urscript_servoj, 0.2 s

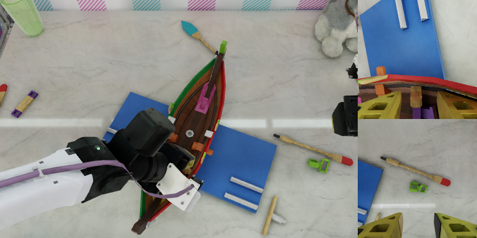R joints 0 78 72 -70 0 0, 272 -306 186, 23 0 -97, 0 -100 0, 29. L joints -48 86 47 -18 14 79, 213 11 89, 17 -56 -81, -71 51 -50, 33. Camera 12 2 714, 46 3 -89, 1 -100 -2
servoj([0.0035, 1.3553, 1.2521, -1.2272, -0.0003, 0.0009]) # right
rq_move(176) # right
servoj([-0.8428, 1.4960, 0.8218, -0.3119, 0.2442, 1.3805]) # left
rq_move(163) # left

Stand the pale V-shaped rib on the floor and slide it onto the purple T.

servoj([0.0035, 1.3554, 1.2534, -1.2272, -0.0003, 0.0009]) # right
rq_move(174) # right
servoj([-0.8362, 1.5026, 0.8203, -0.2966, 0.2430, 1.3785]) # left
rq_move(162) # left
